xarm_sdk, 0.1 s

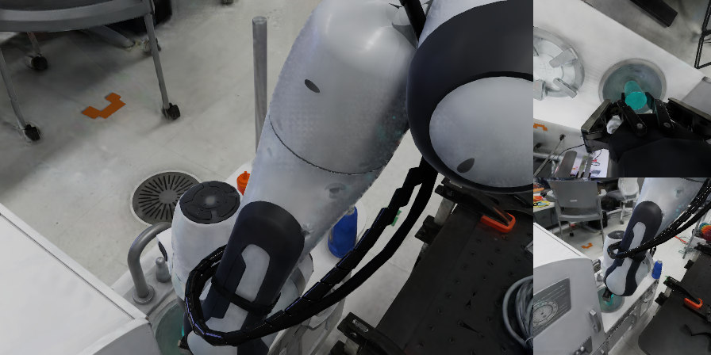R 583 181 27, 11 7 -99, -48 88 1, 48. Camera 257 404 814, 43 -52 -74, -77 -64 0
arm.set_servo_cartesian([582.8, 180.5, 26.5, 179.2, 7.4, -151.2])
arm.set_gripper_position(466)

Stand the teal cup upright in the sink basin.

arm.set_servo_cartesian([589.7, 180.8, 10.4, 180.3, 7.5, -150.6])
arm.set_gripper_position(76)
